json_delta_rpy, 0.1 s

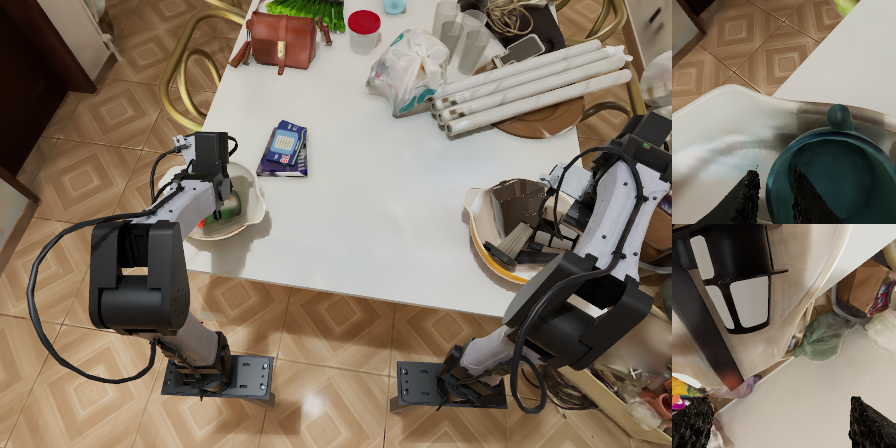R 287 -474 206, 16 -40 -90, 74 -56 38, 66. L 400 326 106, 53 51 -68, 56 -81 -17, 20. Camera -91 6 858, 46 0 -89, 4 -100 1

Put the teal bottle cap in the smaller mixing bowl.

{"right": {"grip": 0.71}, "left": {"position": {"x": -1.8, "y": -1.8, "z": 2.4}}}
